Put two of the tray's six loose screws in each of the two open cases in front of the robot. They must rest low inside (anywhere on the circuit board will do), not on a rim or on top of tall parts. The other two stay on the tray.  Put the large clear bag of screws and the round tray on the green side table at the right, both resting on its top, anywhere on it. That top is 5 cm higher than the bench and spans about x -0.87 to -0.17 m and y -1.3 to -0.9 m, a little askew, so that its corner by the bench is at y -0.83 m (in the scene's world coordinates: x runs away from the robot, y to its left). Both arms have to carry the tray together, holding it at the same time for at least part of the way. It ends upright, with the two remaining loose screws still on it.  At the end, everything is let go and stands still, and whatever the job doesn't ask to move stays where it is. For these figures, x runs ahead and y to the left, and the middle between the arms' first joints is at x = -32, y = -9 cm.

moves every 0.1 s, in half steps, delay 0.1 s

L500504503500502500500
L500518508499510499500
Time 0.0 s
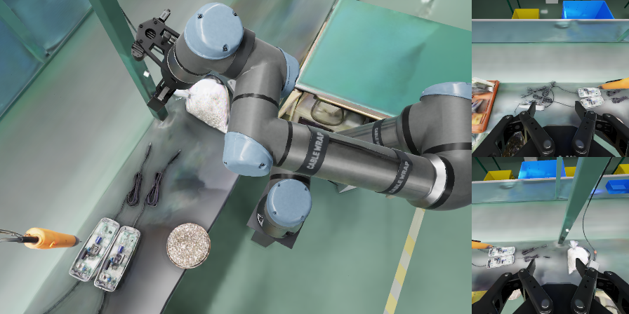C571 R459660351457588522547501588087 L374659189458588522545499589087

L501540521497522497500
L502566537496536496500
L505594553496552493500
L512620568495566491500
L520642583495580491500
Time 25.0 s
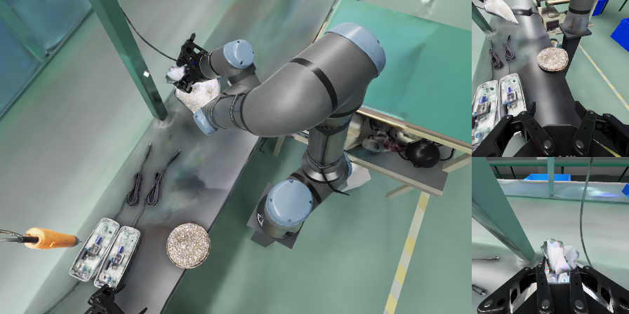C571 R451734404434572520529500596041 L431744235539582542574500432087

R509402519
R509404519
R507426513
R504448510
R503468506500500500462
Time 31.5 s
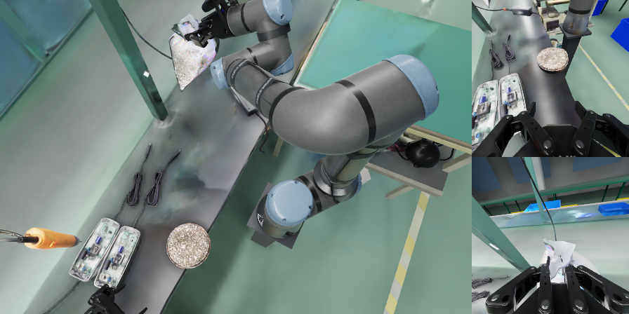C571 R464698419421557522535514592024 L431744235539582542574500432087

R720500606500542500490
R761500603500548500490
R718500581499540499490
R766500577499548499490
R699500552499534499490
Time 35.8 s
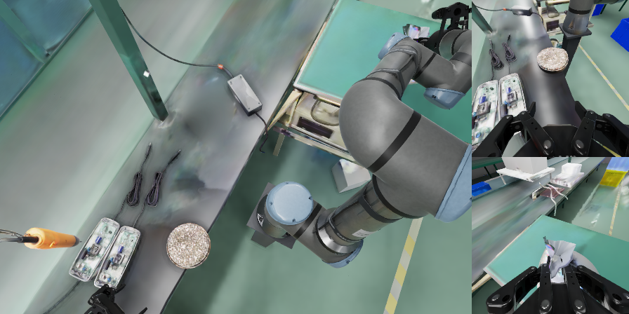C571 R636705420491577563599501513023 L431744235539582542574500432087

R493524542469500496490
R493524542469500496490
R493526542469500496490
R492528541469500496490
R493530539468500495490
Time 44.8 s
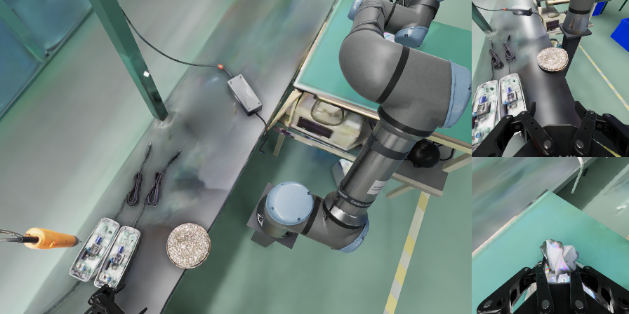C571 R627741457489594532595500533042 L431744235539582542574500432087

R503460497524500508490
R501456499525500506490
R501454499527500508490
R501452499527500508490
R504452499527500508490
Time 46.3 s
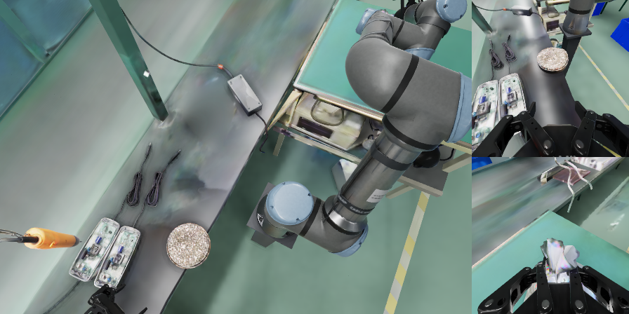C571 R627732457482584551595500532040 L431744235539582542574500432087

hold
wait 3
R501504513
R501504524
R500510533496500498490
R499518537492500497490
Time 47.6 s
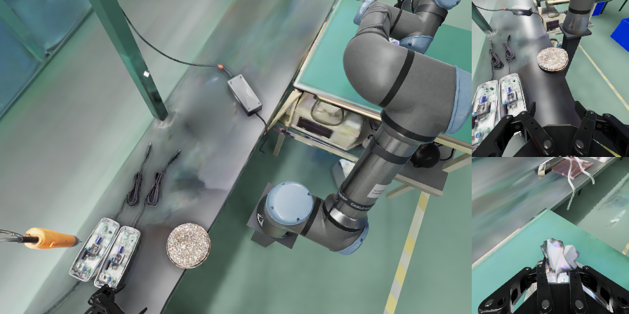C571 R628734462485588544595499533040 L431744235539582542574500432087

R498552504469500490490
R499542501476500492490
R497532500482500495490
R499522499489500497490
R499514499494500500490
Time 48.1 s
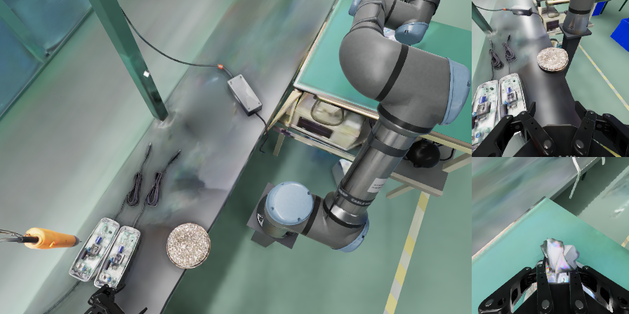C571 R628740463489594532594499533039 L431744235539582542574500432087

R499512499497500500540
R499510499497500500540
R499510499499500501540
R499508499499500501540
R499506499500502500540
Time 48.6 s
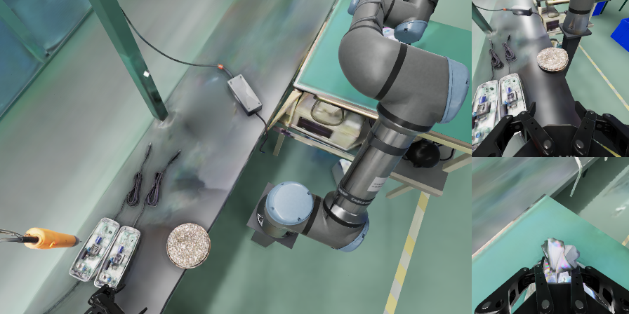C571 R627741463490595531594500533054 L431744235539582542574500432087

R500504497500502500526
R500500497500502500511
R500500497500500500508
hold
hold
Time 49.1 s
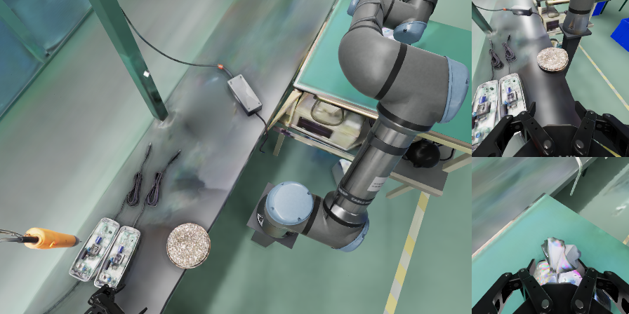C571 R627742462490595530595500532087 L431744235539582542574500432087

hold
hold
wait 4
R502474493
R506450486
R509410472
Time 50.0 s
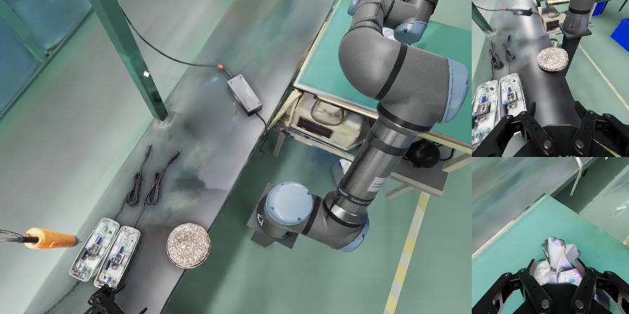C571 R627741462490595530594500533087 L431744235539582542574500432087

R510378461
R491362443497498497500
R470358430496496493500
R441366416493494490500
R417380405491492487500
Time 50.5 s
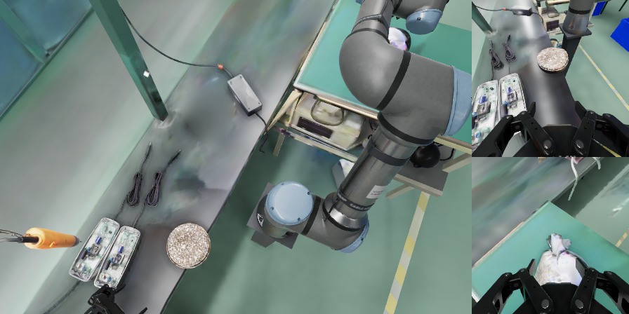C571 R627723455490595530594499533087 L431744235539582542574500432087

R400390399489490485500
R392396396489490483500
R387400394488490481500
R385402394488490481500
R385402394488490481500
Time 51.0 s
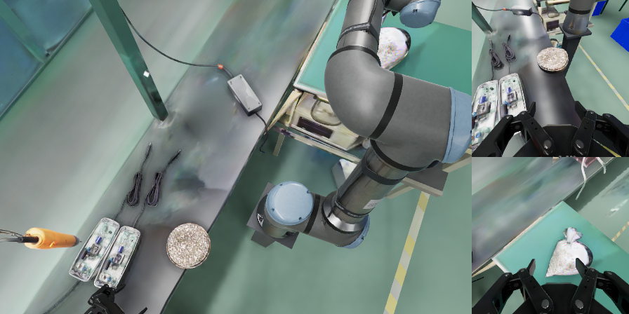C571 R612705441497597525592494538087 L431744235539582542574500432087

R385402394488490481500
R385402394488490481500
R386402393488490481500
R386402393489490483500
R386402393489488483500
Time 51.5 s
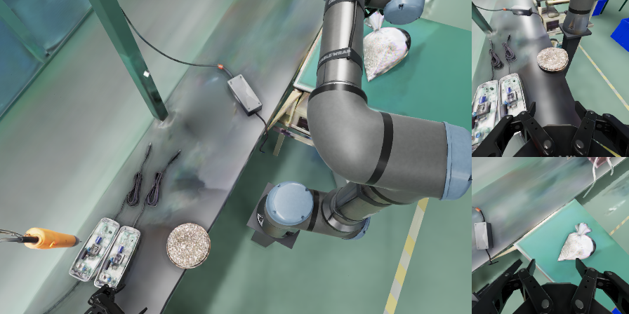C571 R595690425505598519589487544087 L431744235539582542574500432087

R387402394488488484500
R387402394486488483500
R387402394488490481500
R386400396488490481500
R415422421492492486460
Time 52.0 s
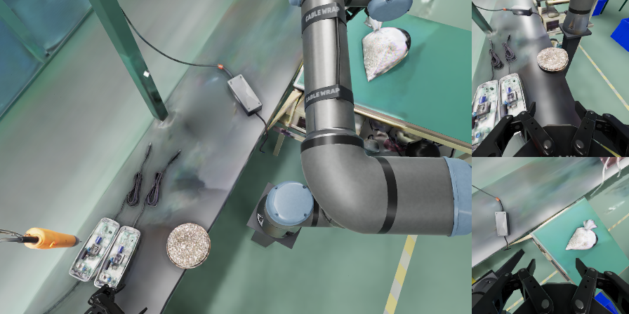C571 R578675409513598513585483550087 L431744235539582542574500432087

R423430430493492487460
R431436435495494489460
R449454454495496491490
R464468468497498494460
R481482482497498497463
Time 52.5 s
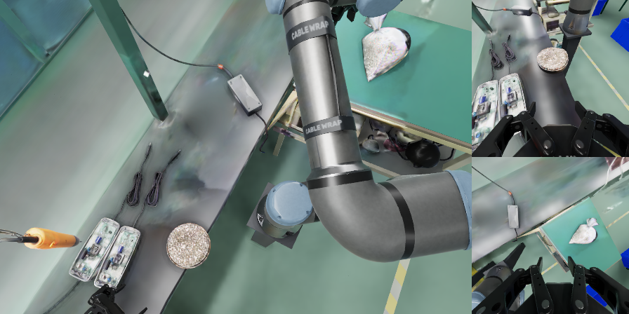C571 R566664398519598510582479554053 L431744235539582542574500432087

R490490493499500499475
R496496498499500499475
R497498500500500500486
hold
hold
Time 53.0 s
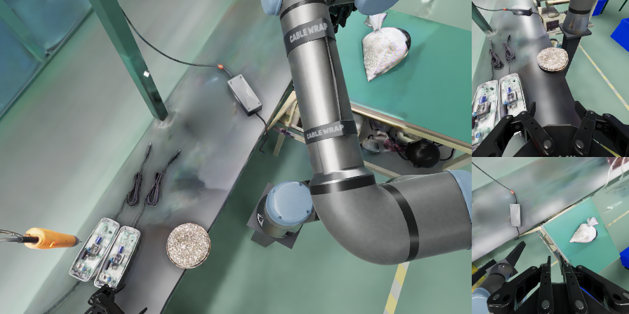C571 R564662396520598509581479554022 L431744235539582542574500432087

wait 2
R496502501
R483506502
R463512502501498501500
R436518499501496501500
R410526494503494503500
R383534489503492506500
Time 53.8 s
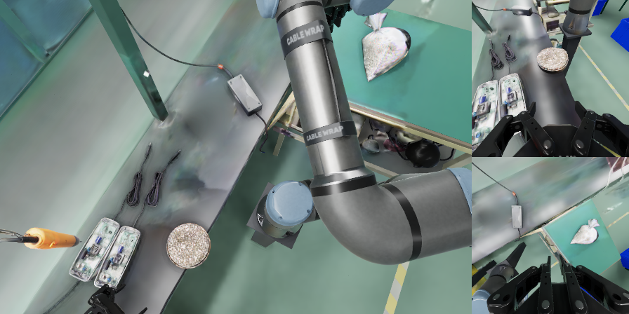C571 R560663397519598510581479555022 L431744235539582542574500432087

R358542480503490506500
R335548470503488509500
R317556457503486509500
R304562440502486511500
R295570421502484511500
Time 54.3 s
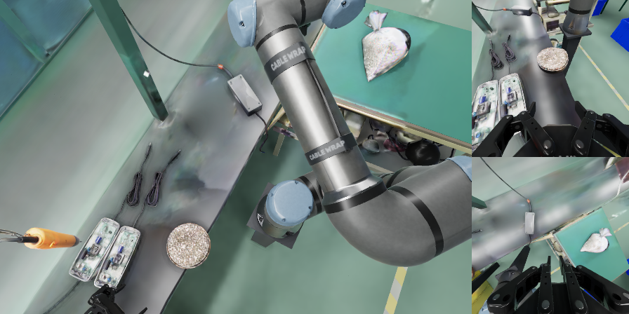C571 R538669394515598512579480559022 L431744235539582542574500432087

R291576403501484513500
R292582383500482511500
R297588362498482513500
R348570387498486510500
R357574374497486508500
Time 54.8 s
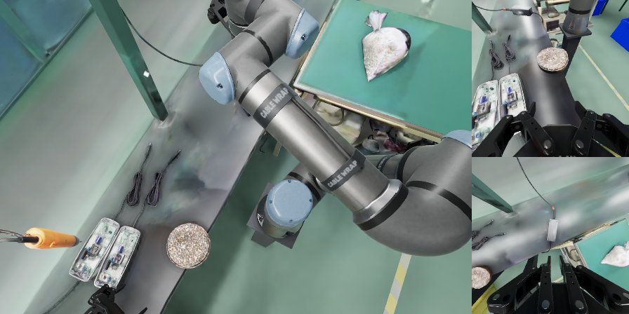C571 R507680380508599514574485565022 L431744235539582542574500432087

R366578357495484510500
R365588333494482508500
R372598310493480510500
R385606295491480508500
R405610287490480507500
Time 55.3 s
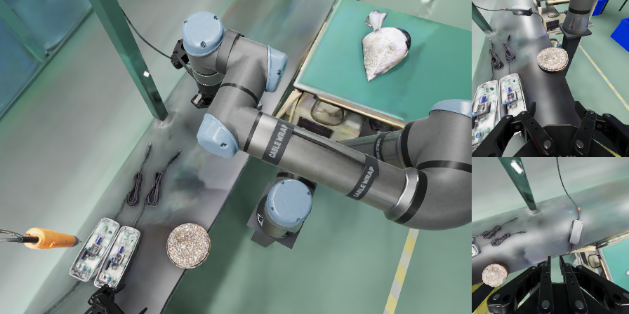C571 R487691360502599513570489571022 L431744235539582542574500432087

R428612285491480505500
R449614287490480504500
R471614294491480503500
R491614303490482501500
R509612314492482500500
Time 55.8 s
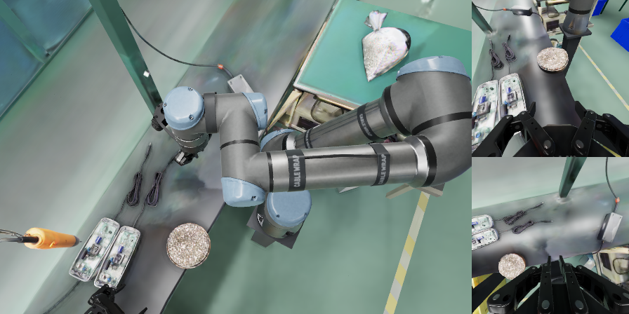C571 R474709326497600508561496579022 L431744235539582542574500432087

R523608328490482498500
R534606343492484497500
R543600359493484496500
R548596373494486497500
R550590390496486496500
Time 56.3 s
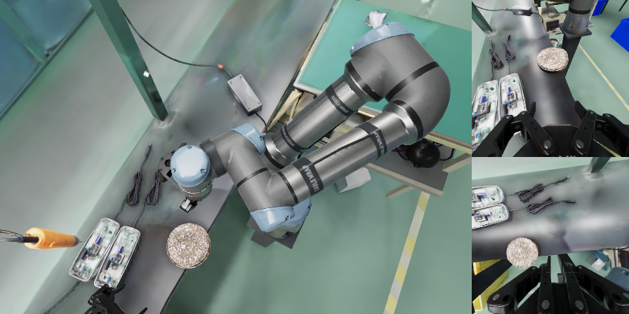C571 R476723302497600503555499584022 L431744235539582542574500432087

R551582405496488496500
R549574421496488496500
R546564435499490496500
R540554449499492496500
R532544461500494497500
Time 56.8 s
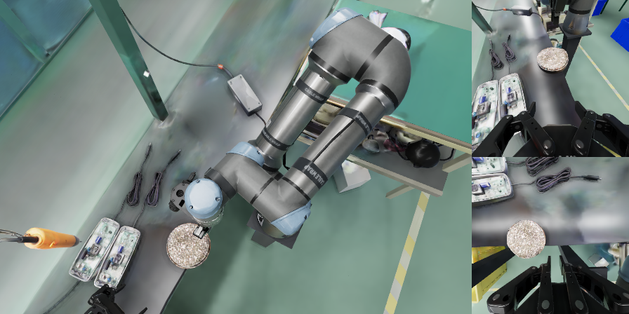C571 R483736286499600500548500587022 L431744235539582542574500432087

R525532474
R516522485
R509514492
R504508496
R501504499
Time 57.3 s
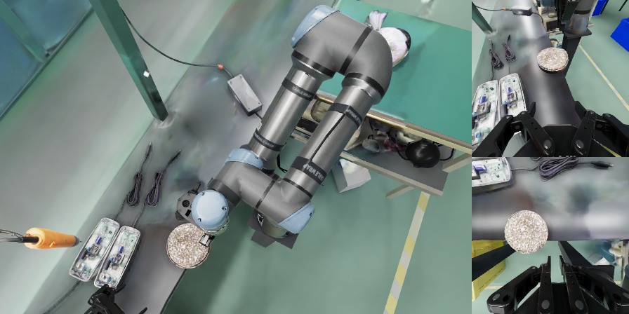C571 R487741282500600500547500588022 L431744235539582542574500432087

R503504500
hold
hold
hold
hold
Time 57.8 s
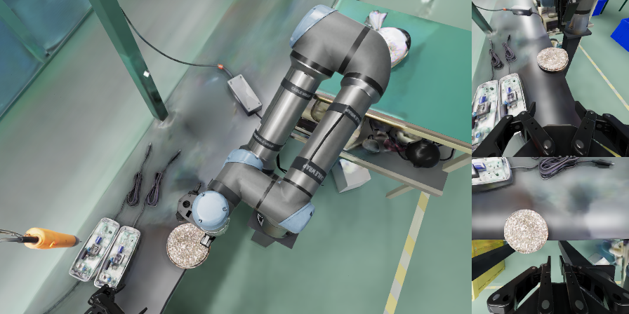C571 R487741281500600500547500589022 L431744235539582542574500432087

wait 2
R492498488
R477502461
R457510422
R441520391
R436530376
R444532388
R459526418
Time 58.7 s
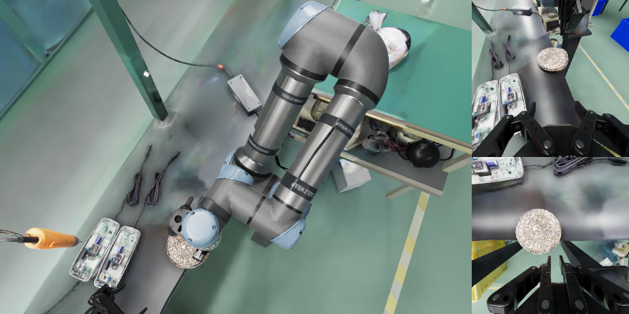C571 R481743271500600501547499589022 L431744235539582542574500432087

R475518447
R485510470
R493504484
R495502491
R497500494
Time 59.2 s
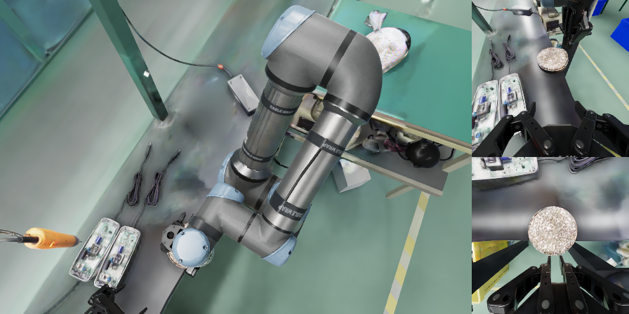C571 R478746263500600501547499589022 L431744235539582542574500432087

R497498497
hold
hold
hold
hold
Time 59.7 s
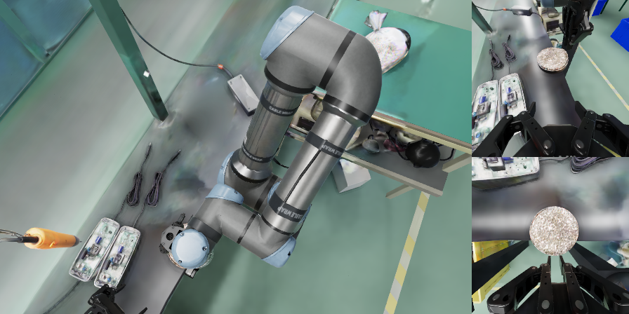C571 R477746262500600500547500589022 L431744235539582542574500432087

hold
R479498498
R424494495500496500500
R366498500
R347504503
R374506506
R413508507
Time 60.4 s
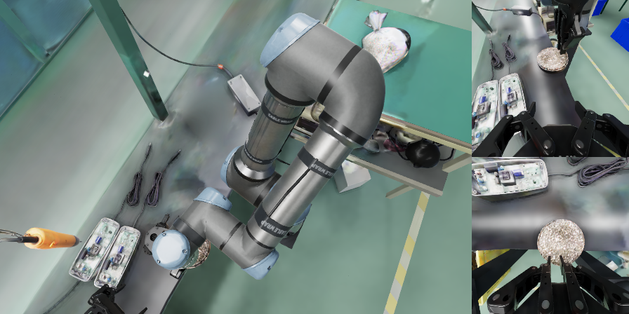C571 R465745262500600501545500589022 L431744235539582542574500432087

R450506505
R476504503
R489502502
R496502501
hold
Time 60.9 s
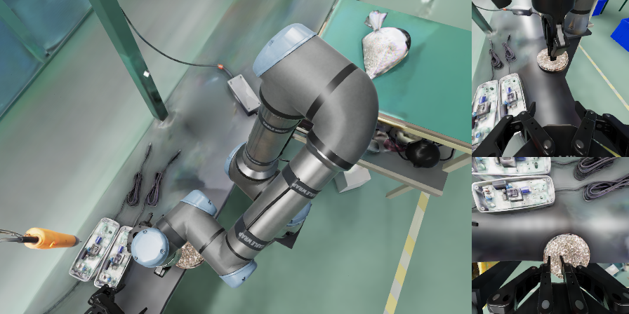C571 R457746263500600500545500589022 L431744235539582542574500432087

hold
R504500499
R504500499
R504500499
R504500499
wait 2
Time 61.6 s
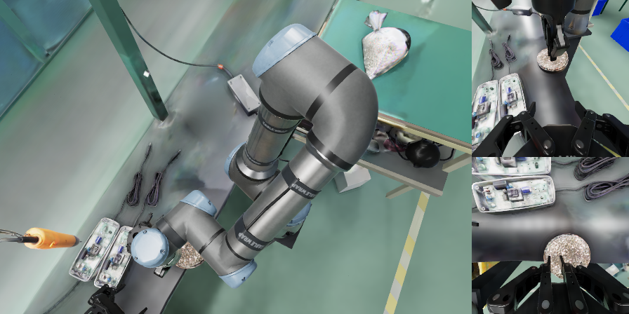C571 R457746262500600500545500589022 L431744235539582542574500432087

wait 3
R499502501
R499504501
R499506501
R499508501
R499508501
R500508500
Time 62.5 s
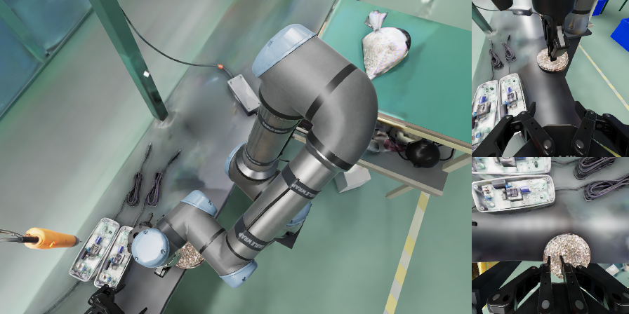C571 R457747262500600500545500589022 L431744235539582542574500432087

R500508500
R500508500
R500508500
R500510500
R500510500
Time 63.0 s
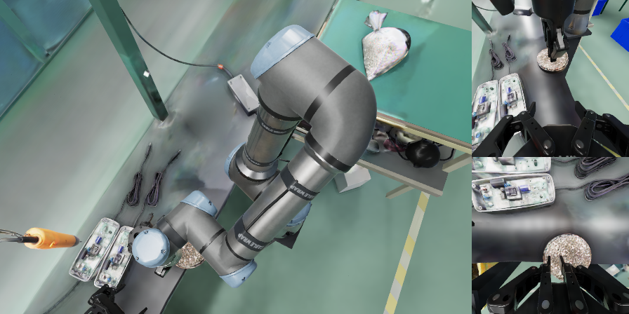C571 R457748263500600500545500589022 L431744235539582542574500432087

R500510500
R500510500
R500510500
R500508500
R500508500
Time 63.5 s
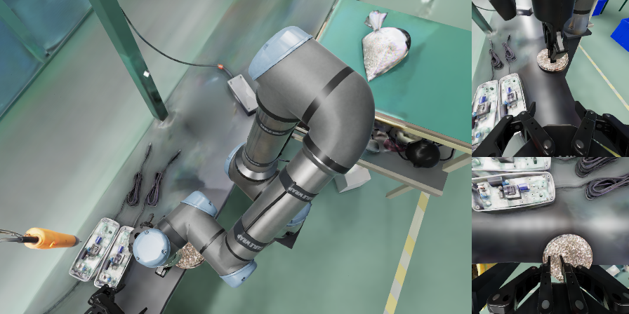C571 R457749263500600500545500589022 L431744235539582542574500432087

R500508500
R500508500
R500510500
R500510500
R500510500
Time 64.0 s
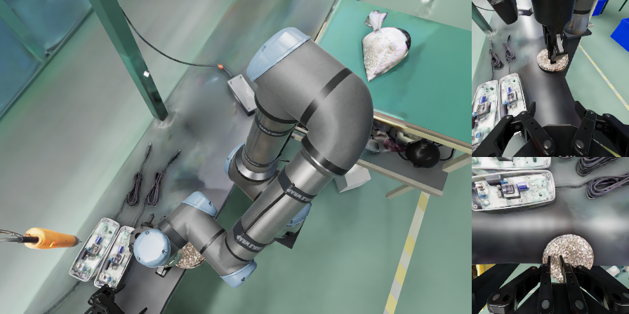C571 R457750263500600500545500589022 L431744235539582542574500432087

R500510500
R499508499
R499508499
R500508500
R500508500
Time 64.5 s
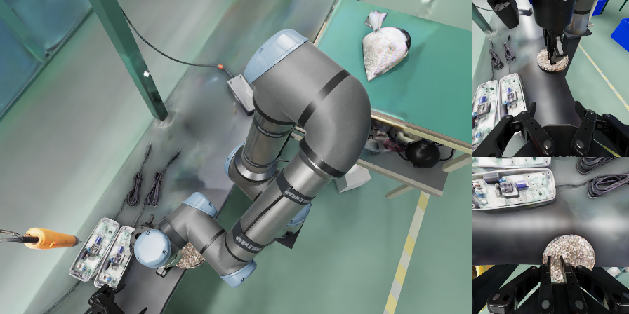C571 R457752262500600500545500589022 L431744235539582542574500432087

R500510500500498500500
R500510500
R500510500
R500510500
R499508501
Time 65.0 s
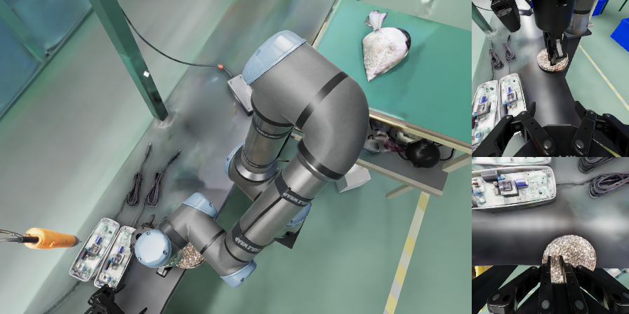C571 R457753262500600500545500590022 L431744235539582542574500432087

R499508501
R499506501
R500506500
R500506500
R500504500
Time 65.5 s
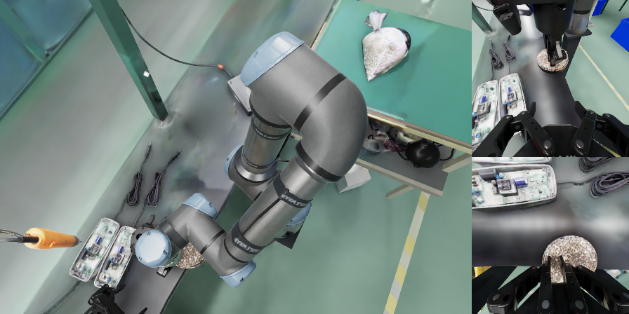C571 R456754263500600500544500590022 L431744235539582542574500432087

R500504500
hold
R500504500
R500504500
hold
R500504500
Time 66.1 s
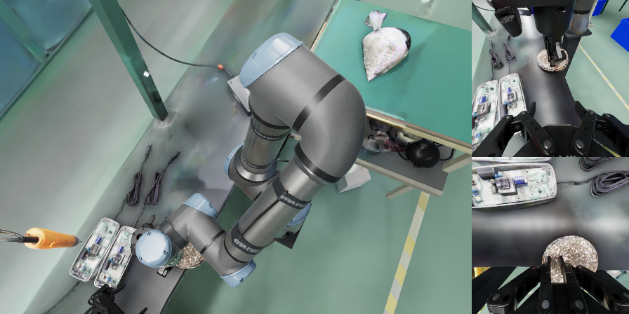C571 R456755263500600500544500590022 L431744235539582542574500432087

hold
hold
R500502500
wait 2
R501498501
R501496501
R503494503
R503492503
R501494501
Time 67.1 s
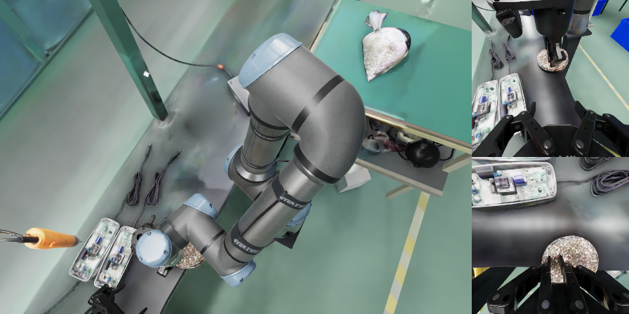C571 R457755263500600501544500590022 L431744235539582542574500432087

R501494501
R500496500
hold
hold
hold
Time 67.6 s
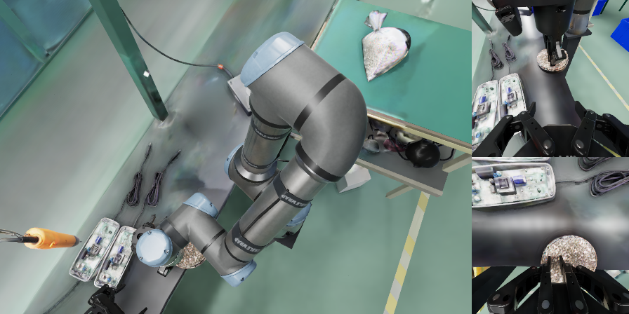C571 R457754263500600500544500590022 L431744235539582542574500432087

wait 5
R499502499
R497504497
R499504499
R499504499
R500504500500500500478
R500502500500500500478
R500502500500500500478
hold
